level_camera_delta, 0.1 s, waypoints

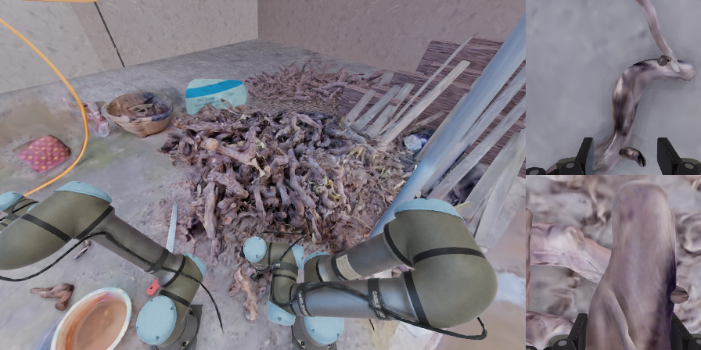R 21 923 320, 15 98 15, 68 -21 70, 67. L -940 909 484, 9 99 6, -54 10 -83, 56. Camera 1073, 0 71 70, 100 0 0

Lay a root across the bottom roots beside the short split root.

R500508500500500500460 L501501499500500500499
